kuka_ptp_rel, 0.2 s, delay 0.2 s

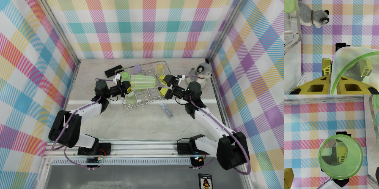R joints 18 63 34 29 -43 92, 294 -95 292, 50 87 -1, -3 0 -100, 91. L joints -20 82 36 45 51 -90, 315 59 251, 35 -94 -1, 3 -1 100, 5. Camera -161 -1 960, 50 1 -86, 0 -100 -1

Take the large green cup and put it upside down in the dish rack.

R: PTP_REL {A1 -0.02, A2 0.32, A3 -0.27, A4 0.84, A5 0.14, A6 -0.33}
R: GRIP(91.9)
L: PTP_REL {A1 -1.44, A2 0.00, A3 -0.08, A4 0.24, A5 -2.45, A6 -0.24}
L: GRIP(0.0)
